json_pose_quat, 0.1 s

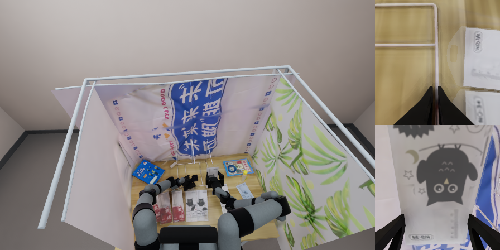R 433 -165 238, 97 8 -24, -8 100 0, 71. L 449 -42 13, 5 -67 -74, -100 -7 0, 6. Camera -117 -12 1316, 68 0 -74, -2 -100 -3
{"right": {"position": [0.433, -0.165, 0.238], "rotation": [0.615, -0.035, 0.787, 0.024], "gripper": 0.071}, "left": {"position": [0.449, -0.042, 0.013], "rotation": [0.243, 0.683, -0.635, 0.265], "gripper": 0.006}}

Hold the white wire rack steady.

{"right": {"position": [0.436, -0.166, 0.245], "rotation": [0.622, -0.033, 0.782, 0.021], "gripper": 0.067}, "left": {"rotation": [0.244, 0.684, -0.634, 0.265], "gripper": 0.000}}
